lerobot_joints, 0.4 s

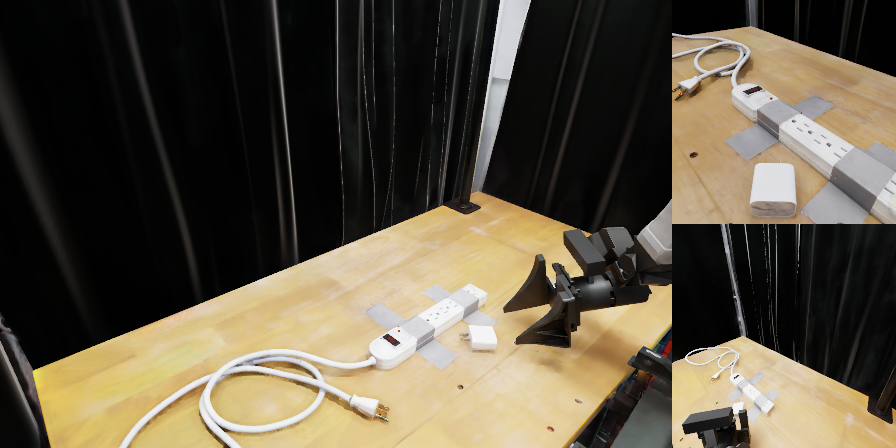R joints -35 134 60 12 -72 -63, 404 -100 41, 67 69 -28, 73 -68 5, 74. Camera 153 521 543, 68 -57 -47, -64 -77 1
{"j1.pos": -34.9, "j2.pos": 133.6, "j3.pos": 59.7, "j4.pos": 12.3, "j5.pos": -71.6, "j6.pos": -63.1, "grip.pos": 100}

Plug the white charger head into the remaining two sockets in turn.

{"j1.pos": -29.9, "j2.pos": 138.0, "j3.pos": 58.5, "j4.pos": 26.0, "j5.pos": -69.2, "j6.pos": -50.7, "grip.pos": 100}
